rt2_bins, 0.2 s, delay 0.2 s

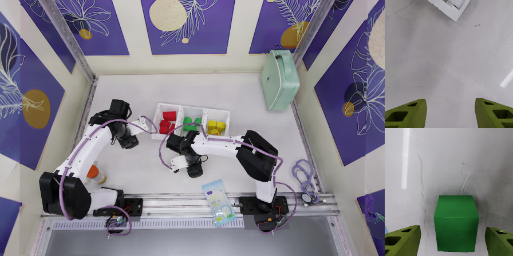R 163 -14 33, -1 -3 -100, 97 24 -2, 55. L 264 254 135, 28 -6 -96, -85 -47 -22, 40. Camera -164 -11 946, 50 0 -86, -1 -100 -1

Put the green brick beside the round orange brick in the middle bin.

0 127 128 128 128 129 128 103 128 128 128 128 128 128 144
